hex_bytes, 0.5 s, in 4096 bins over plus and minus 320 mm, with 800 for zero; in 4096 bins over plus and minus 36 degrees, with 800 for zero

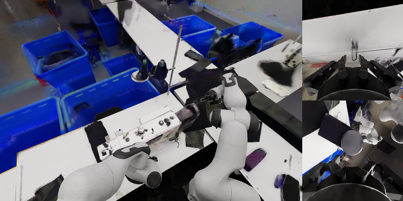R 361 784 553, -89 -1 -45, 23 -87 -44, 85. L -34 950 166, -15 90 41, -94 1 -35, 44. Camera 1004, 0 81 58, 100 0 0

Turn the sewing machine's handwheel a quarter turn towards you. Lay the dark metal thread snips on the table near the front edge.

80080185480080080000481A8308467E97F780B7CC
